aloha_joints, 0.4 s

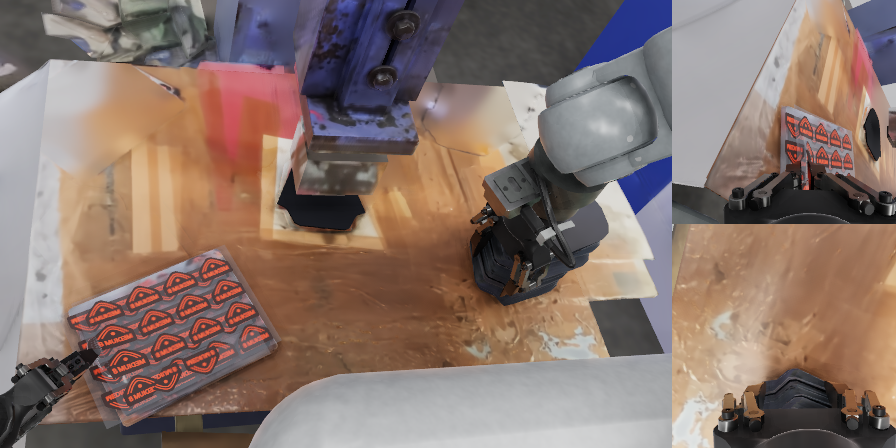R joints 73 71 -138 120 57 -22 -26, 362 -239 29, 5 -15 -99, 94 34 0, 61. L joints 149 -23 -65 -127 -115 6 10, 277 226 34, 65 -56 -52, 22 -52 83, 9. Camera -6 192 714, 52 -29 -81, -16 -96 24
[2.604, -0.406, -1.126, -2.219, -2.014, 0.105, 0.171, 0.10, 1.277, 1.231, -2.408, 2.099, 0.998, -0.381, -0.447, 0.68]

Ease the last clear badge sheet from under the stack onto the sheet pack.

[2.601, -0.399, -1.116, -2.209, -2.009, 0.095, 0.179, 0.00, 1.277, 1.231, -2.408, 2.099, 0.998, -0.381, -0.447, 0.67]
